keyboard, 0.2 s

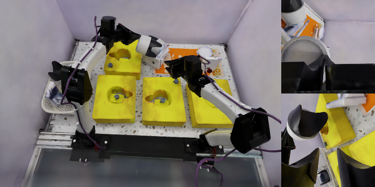R 139 675 535, -29 44 85, 29 89 -36, 36. L -20 618 692, 67 35 66, 32 -93 17, 3. Camera 893, -1 88 47, 100 1 0

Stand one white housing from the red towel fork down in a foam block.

R> a20 f12 w5 k1 q4 l3 x1 L> a10 r4 w2 i3 q1 j7 x3
